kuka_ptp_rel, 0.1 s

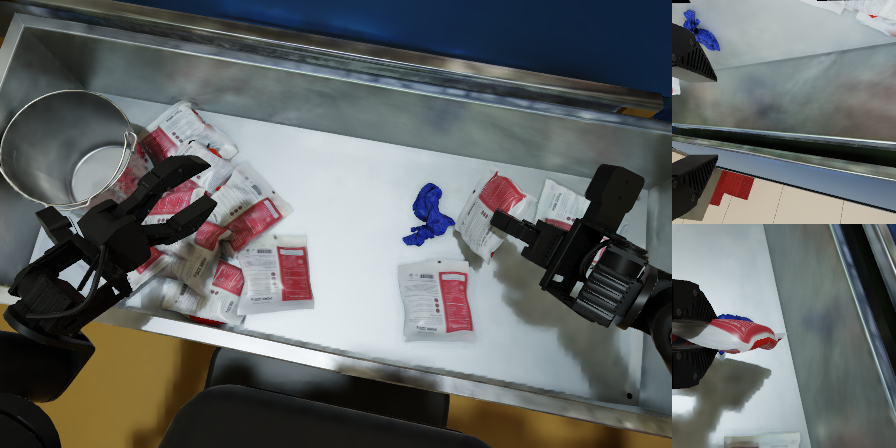R joints 8 -54 8 -121 -106 39 -45, 406 -230 227, 46 27 -84, -6 -94 -34, 20. L joints 49 25 22 -137 137 19 27, 348 231 326, 76 -50 -41, 49 4 87, 69. Camera 159 3 991, 24 5 -97, 19 -98 0

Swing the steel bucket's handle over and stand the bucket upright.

R: PTP_REL {A1 -2.43, A2 -0.27, A3 2.18, A4 0.41, A5 1.72, A6 1.83, A7 -2.07}
R: GRIP(0.0)
L: PTP_REL {A1 1.26, A2 -1.23, A3 1.69, A4 -1.45, A5 0.22, A6 -1.47, A7 1.12}
L: GRIP(69.8)
